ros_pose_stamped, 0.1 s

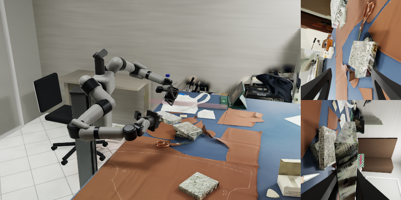R 417 -252 162, 53 83 -17, 16 10 98, 21. L 484 53 150, 13 -95 -29, -39 22 -89, 55. Base. Camera 483 -1689 793, -8 94 -34, 100 8 0
right_pose: {position: {x: 0.4172, y: -0.2519, z: 0.1623}, orientation: {x: 0.242, y: 0.724, z: 0.627, w: 0.154}}
right_gripper: {position: 0.0210}
left_pose: {position: {x: 0.4840, y: 0.0530, z: 0.1502}, orientation: {x: 0.199, y: -0.778, z: 0.592, w: 0.068}}
left_gripper: {position: 0.0554}
base: {forward: 0.0000, left: 0.0000, turn_left: 0.000}

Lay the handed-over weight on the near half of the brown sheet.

right_pose: {position: {x: 0.4131, y: -0.2718, z: 0.1573}, orientation: {x: 0.272, y: 0.727, z: 0.608, w: 0.168}}
right_gripper: {position: 0.0000}
left_pose: {position: {x: 0.4941, y: 0.0579, z: 0.1433}, orientation: {x: 0.241, y: -0.786, z: 0.566, w: 0.070}}
left_gripper: {position: 0.0608}
